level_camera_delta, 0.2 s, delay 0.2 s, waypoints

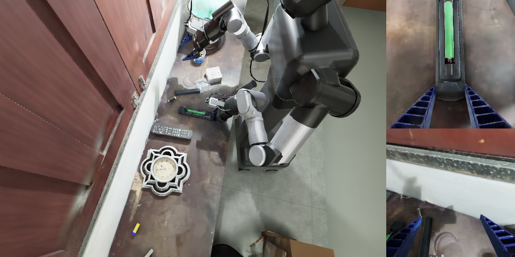R -54 748 754, -83 54 -12, -13 2 99, 103. L 113 949 479, -53 84 13, 24 0 97, 49. Camera 964, 0 92 39, 100 0 0

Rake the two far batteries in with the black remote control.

L461504520506487532497
